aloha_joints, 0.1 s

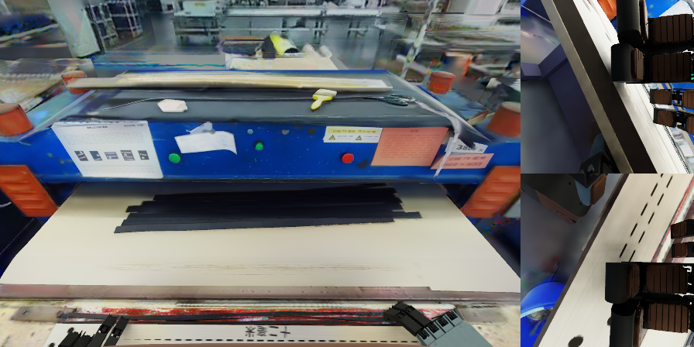R joints 61 -92 -50 -98 -66 -66 62, 236 -355 3, 9 -1 -100, -100 0 -9, 103, tips -76 -56 119, -105 -172 114, -82 -186 110, -14 -81 62, 6 -92 53. L joints -64 -92 -123 40 -138 -120 6, 254 344 -2, 66 13 -74, 74 -1 67, 62, tips -76 71 111, -85 146 115, -59 150 113, -12 83 63, 8 92 54. Torso joints 187. Base. Camera 53 0 678, 78 -1 -63, 0 -100 0
[-1.121, -1.608, -2.148, 0.694, -2.416, -2.098, 0.108, 0.42, -0.076, 0.071, 0.111, -0.085, 0.146, 0.115, -0.059, 0.150, 0.113, -0.012, 0.083, 0.063, 0.008, 0.092, 0.054, 1.062, -1.607, -0.868, -1.710, -1.156, -1.158, 1.082, 0.71, -0.076, -0.056, 0.119, -0.105, -0.172, 0.114, -0.082, -0.186, 0.110, -0.014, -0.081, 0.062, 0.006, -0.092, 0.053, 0.187, 0.000, 0.000, 0.000]

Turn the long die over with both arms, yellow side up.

[-1.117, -1.611, -2.150, 0.706, -2.416, -2.090, 0.101, 0.42, -0.076, 0.071, 0.111, -0.085, 0.144, 0.115, -0.059, 0.150, 0.113, -0.012, 0.083, 0.062, 0.008, 0.092, 0.054, 1.083, -1.630, -0.823, -1.571, -1.044, -1.300, 0.858, 0.84, -0.077, -0.051, 0.121, -0.112, -0.184, 0.108, -0.088, -0.197, 0.104, -0.014, -0.081, 0.061, 0.005, -0.092, 0.053, 0.187, 0.000, 0.000, 0.000]
